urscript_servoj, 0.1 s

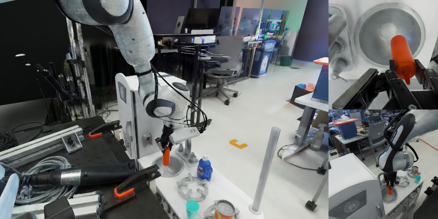R joints 17 74 2 -85 30 157 -105, 583 223 107, -6 23 -97, -100 -9 4, 33. Camera 222 -418 647, 44 80 -41, 88 -48 0
servoj([0.3004, 1.2969, 0.0381, -1.4837, 0.5281, 2.7421, -1.8340])
rq_move(160)

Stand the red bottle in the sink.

servoj([0.2923, 1.5062, 0.0530, -1.2537, 0.5083, 2.7573, -1.8272])
rq_move(255)
